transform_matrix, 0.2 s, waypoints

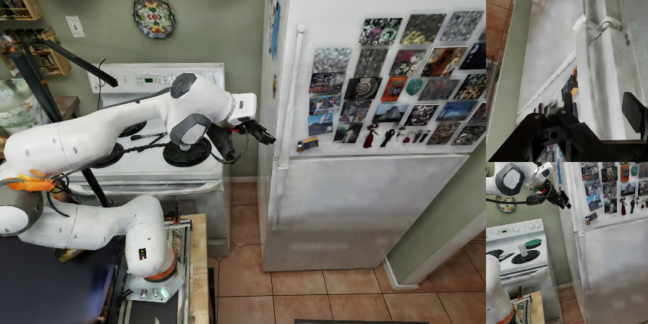R 394 203 383, 67 24 -70, -36 93 -2, 53. Camera 242 -431 925, 8 69 -72, 99 -12 0
matrix: -0.646 -0.362 0.672 0.394 -0.267 0.932 0.245 0.203 -0.715 -0.022 -0.699 0.383; gripper: 0.053

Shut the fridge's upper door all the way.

matrix: -0.656 -0.376 0.654 0.378 -0.267 0.926 0.266 0.202 -0.706 0.000 -0.708 0.373; gripper: 0.088
